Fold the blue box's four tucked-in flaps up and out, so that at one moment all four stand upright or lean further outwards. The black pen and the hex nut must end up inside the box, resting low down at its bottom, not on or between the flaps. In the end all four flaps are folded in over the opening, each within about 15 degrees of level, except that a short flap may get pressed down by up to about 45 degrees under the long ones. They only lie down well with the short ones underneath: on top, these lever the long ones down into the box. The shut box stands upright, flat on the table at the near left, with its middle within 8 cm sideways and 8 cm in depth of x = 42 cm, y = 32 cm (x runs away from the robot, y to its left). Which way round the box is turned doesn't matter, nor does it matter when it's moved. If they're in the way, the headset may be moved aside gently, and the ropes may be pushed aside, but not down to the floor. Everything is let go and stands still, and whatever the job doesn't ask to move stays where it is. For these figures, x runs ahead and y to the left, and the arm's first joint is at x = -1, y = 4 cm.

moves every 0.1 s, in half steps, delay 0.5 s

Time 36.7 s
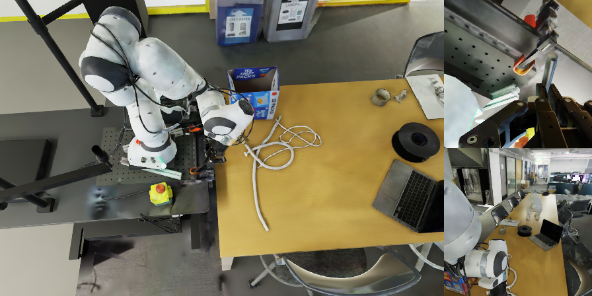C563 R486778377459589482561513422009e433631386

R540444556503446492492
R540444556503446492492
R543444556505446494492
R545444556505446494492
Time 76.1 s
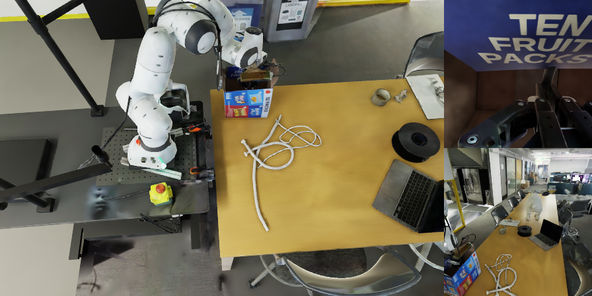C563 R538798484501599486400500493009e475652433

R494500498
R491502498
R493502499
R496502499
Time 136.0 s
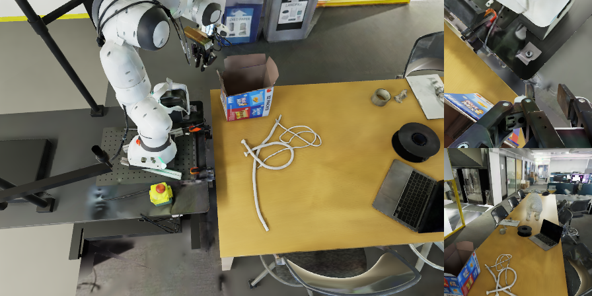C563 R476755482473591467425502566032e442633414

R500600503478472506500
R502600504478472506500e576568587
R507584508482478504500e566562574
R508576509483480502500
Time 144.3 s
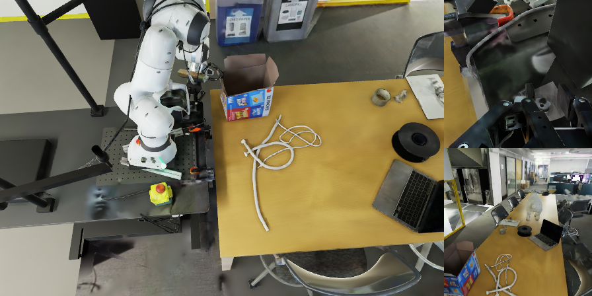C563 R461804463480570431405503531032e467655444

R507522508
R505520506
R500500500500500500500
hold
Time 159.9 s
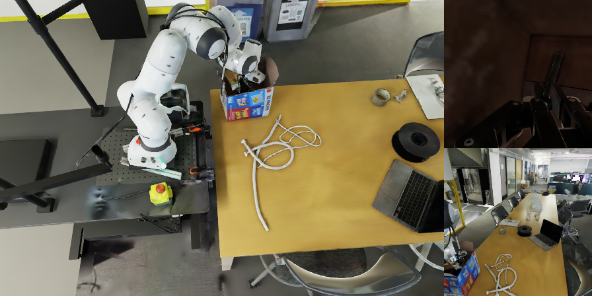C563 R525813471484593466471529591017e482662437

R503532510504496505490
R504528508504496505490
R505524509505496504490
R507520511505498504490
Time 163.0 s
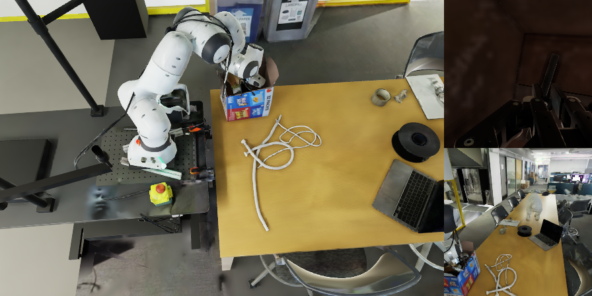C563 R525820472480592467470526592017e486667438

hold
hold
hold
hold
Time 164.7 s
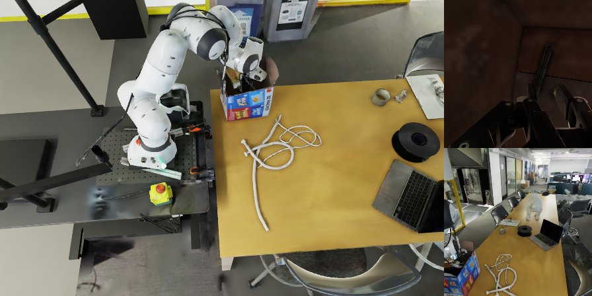C563 R528810476486594470471525592029e482660436

R498366499529494492500
R495358491522492494500
R493356487514490495500
R489354484510488497500
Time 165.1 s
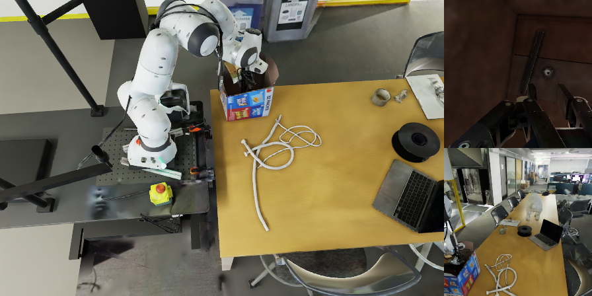C563 R531798480494598480472517594029e475652431

R486356482506488499500
R485354481504488501500
R486356479502488501500
R488398483500492503500
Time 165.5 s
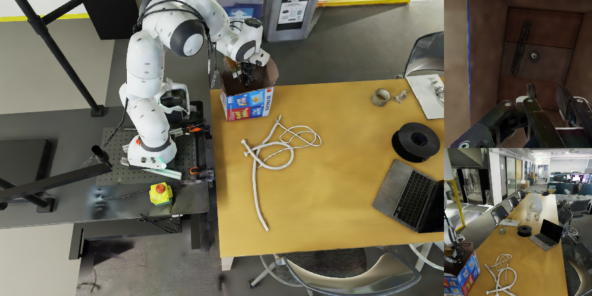C563 R532779481498600495471505595029e465641420

R491442488498494503500
R495478494
R498500496496498505500
R498506496496498505500
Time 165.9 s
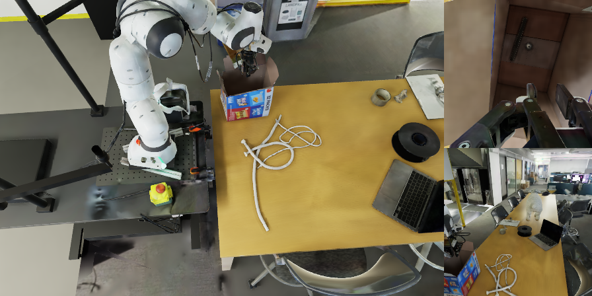C563 R532757480501600500466500594029e453634412

R500504497
hold
R503500502
R506498505
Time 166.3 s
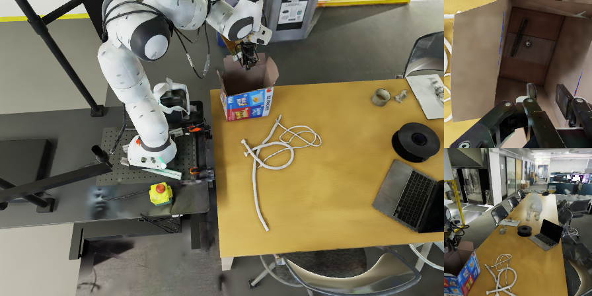C563 R531747479502600501464500593029e445632408

R507498508
R505498506
R505500504
hold
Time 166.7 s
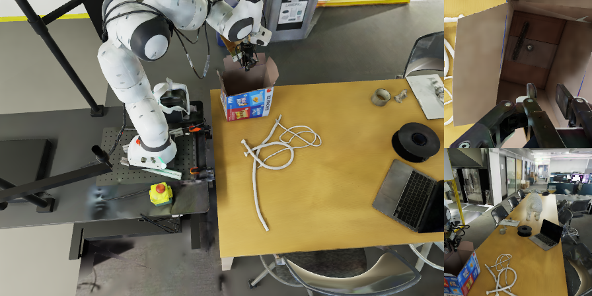C563 R530748478501600500463500593029e445632408

hold
hold
hold
hold
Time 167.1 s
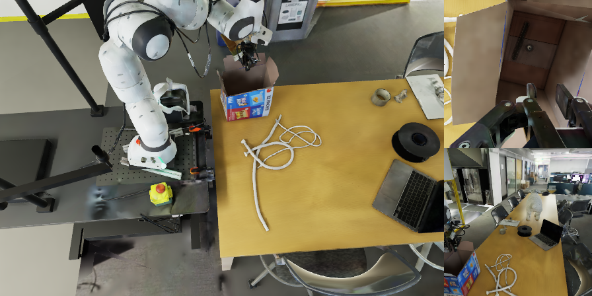C563 R530747478500600500463500593029e446632408

R528496507500502500475
R557492514500504500475
R584492520500508500479
R573498517500506500489
R580502517497506500500
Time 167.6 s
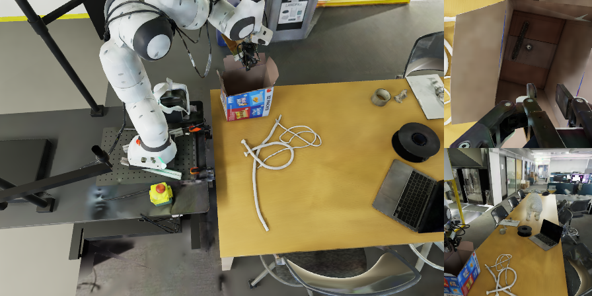C563 R531748478500600500463500593029e447632409

R586502519497506500500
R597498522496508499500
R582498516496506499500
R587498515494506498497
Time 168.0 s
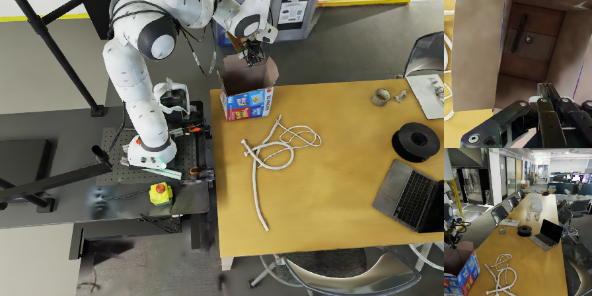C563 R537746480500600501465499594004e451633410

R592498516495508496497
R602496519494508495498
R583500514494508495500
R586506516492508497500
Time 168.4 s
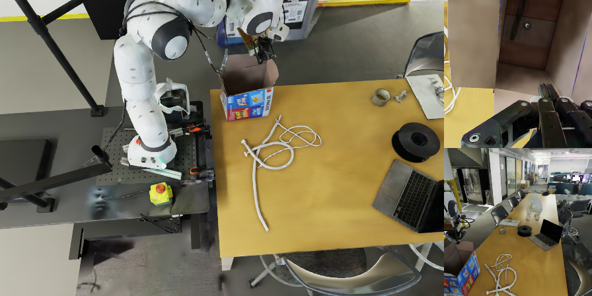C563 R548745484498600502468497595004e459636414

R590512517492510497500
R583512514492510497500
R569540508492508497500
R553568503492508497500
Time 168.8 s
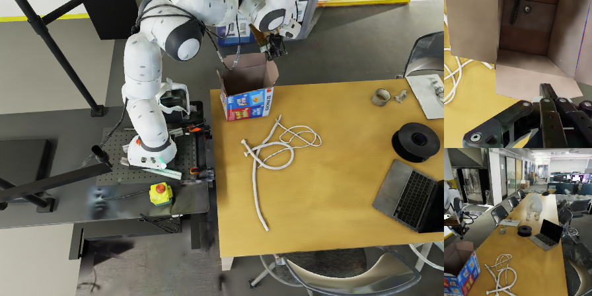C563 R559744486498600503470497595001e467641417

R536562500492506497500
R521568499494506495500
R511568499496504492500
R485548496496504489500
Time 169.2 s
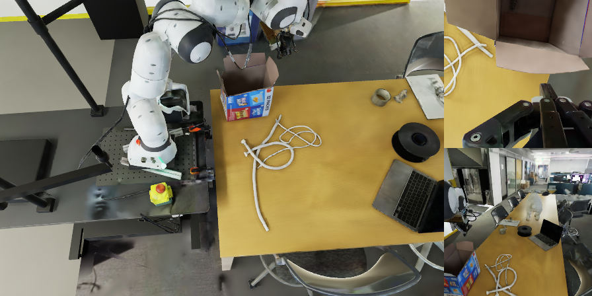C563 R569744489498600503473497596001e475646420

R461528492496504489500
R440510489496504489500
R427494486496502489500
R420494483496502489500
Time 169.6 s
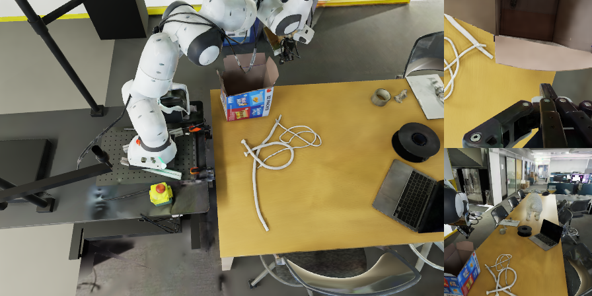C563 R572754489495600502474497597001e480651423

R416500478496502489500
R417518476496504489500
R421534474497504490500
R433548476497504490500
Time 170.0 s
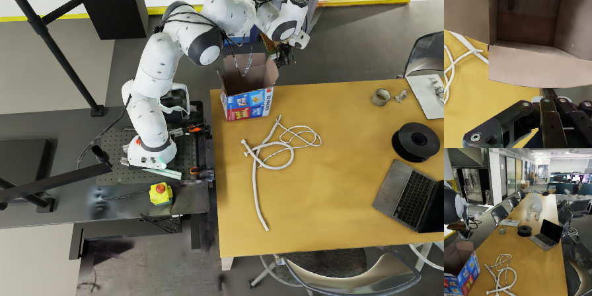C563 R568760490495600502475497597001e480651423

R442558477497502490500
R456566478497502490500
R469570481497502490500
R475516486497502490500
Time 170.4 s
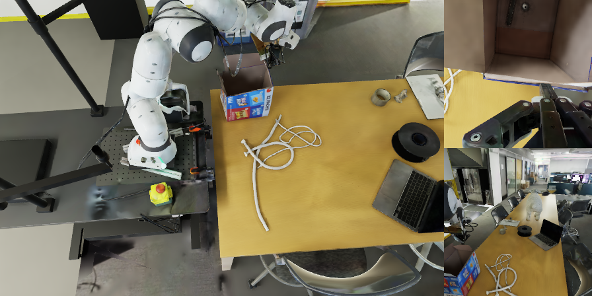C563 R558761489495600501474498597001e474646421

R481462492497502490500
R456426488499502489500
R424406481497502490500
R388404468496502492500
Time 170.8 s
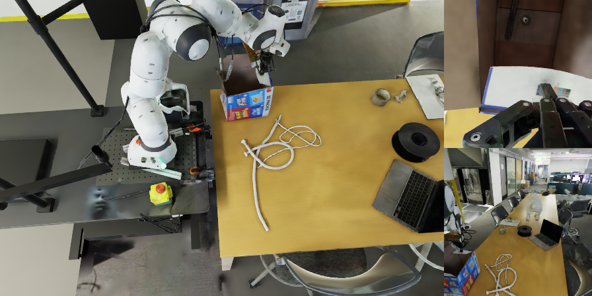C563 R550769487495600501475498597001e472644421

R365406458496504495500
R365422455498504496500
R372438453498506496500
R384452453498506496500
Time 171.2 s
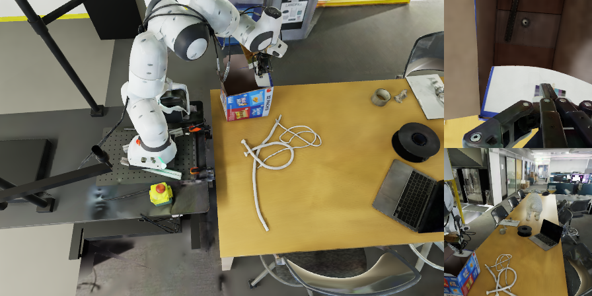C563 R548767487497600501474498597001e469643420

R389464454500506497500
R390472455501506496500
R392476456501506496500
R390480455501506496500
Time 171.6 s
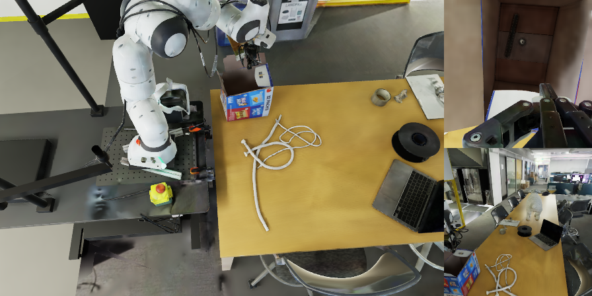C563 R533755484498600500473499596001e454635413

R390484455501506496500
R398486456501506496500
R420490463501506496500
R430490466501506496500
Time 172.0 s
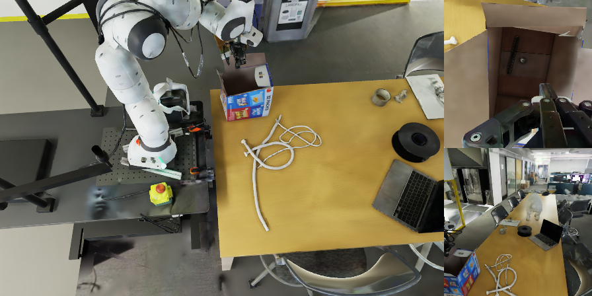C563 R519749480498600500473500596001e441631407

R439492470501506496500
R444494474502504497500
R450496476502504497500
R456496478502504497500
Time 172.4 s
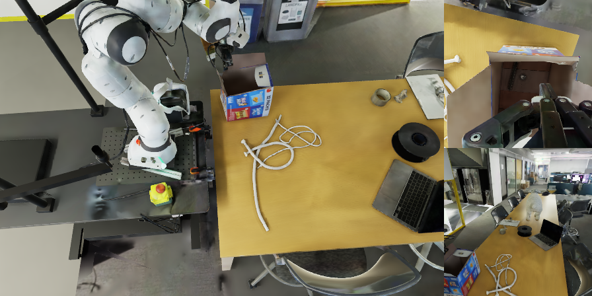C563 R505747476498600499473500596001e430630400

R462496480502506497500
R465496483502506497500
R465496486501506496500
R465496486501504496500
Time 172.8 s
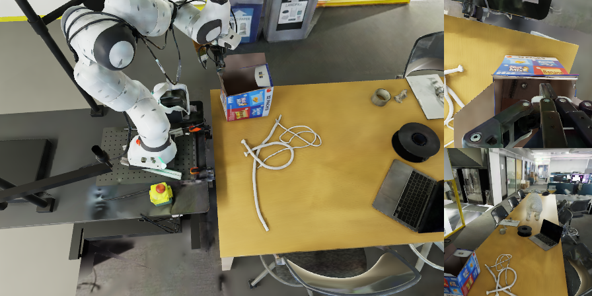C563 R498746473498600499473500596001e423631396

R467498487501504496500
R474498488502506497500
R480498490502506497500
R485500491502506497500
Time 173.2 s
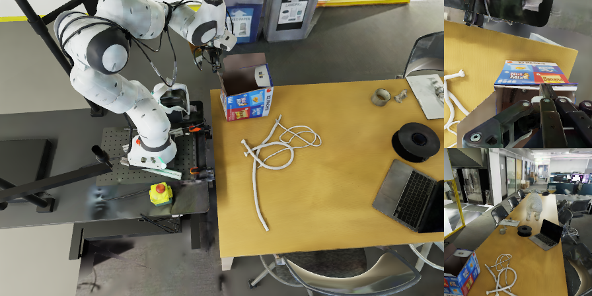C563 R494746471498600499474500596001e419631393

R486500492
R486500492
R486500495
R489500494
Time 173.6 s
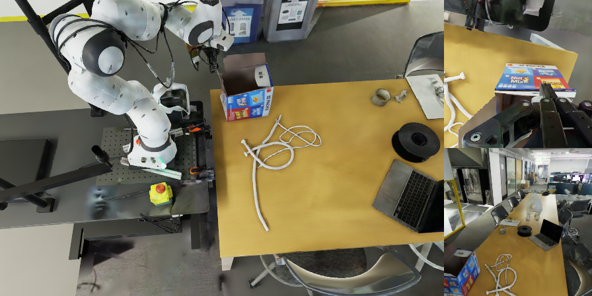C563 R492746471499600499473500596001e417632391

R492498497
hold
hold
R503502502
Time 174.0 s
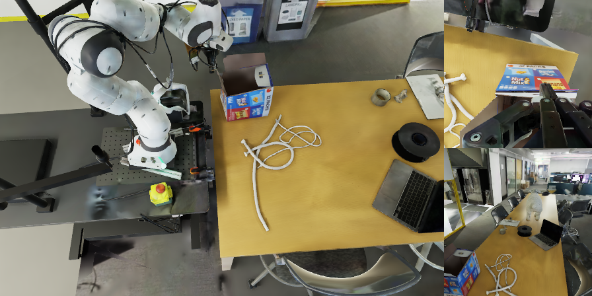C563 R491746470499600499474500597001e416632390

R505502504
R505504504
R505502504
R505504504
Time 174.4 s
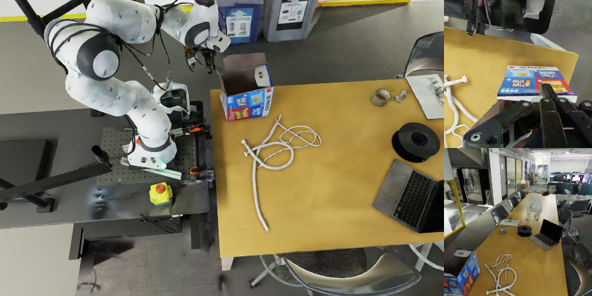C563 R489745469500600500476500597001e414633388

R504504505
R502504504
R500504503
R502502501
hold
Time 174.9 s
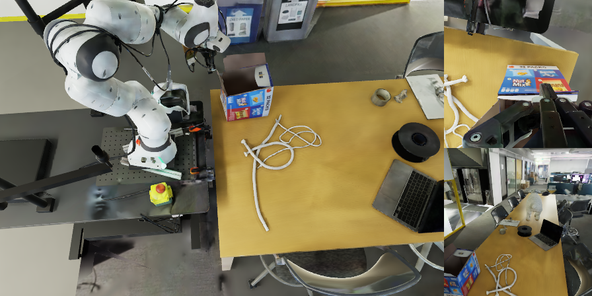C563 R489745469500600500476500597001e413633388

hold
hold
hold
R503528502
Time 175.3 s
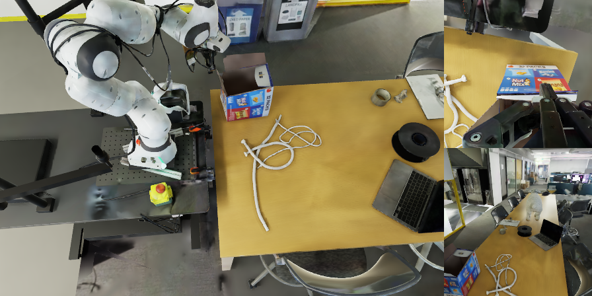C563 R489746469500600500476500597001e414633388

R503558502
R502560501
R500574500
R502580504
R518562509
R533546510
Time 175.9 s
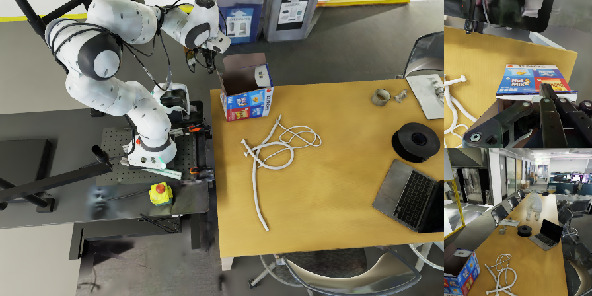C563 R490747470500600501476499597001e415632389

R550520514
R566500516
R578496517496496499500
R582500518496494499500
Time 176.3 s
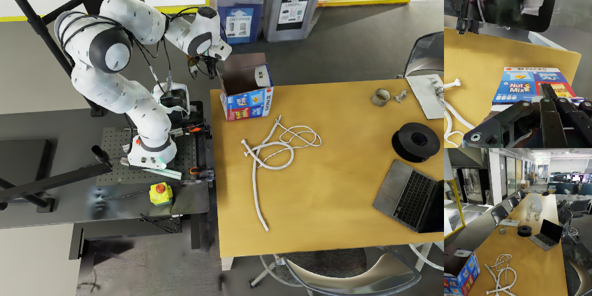C563 R491757470500600501476499597001e421631394

R579516516496494499500
R575528515494496501500
R566544513496496499500
R559554513496496499500
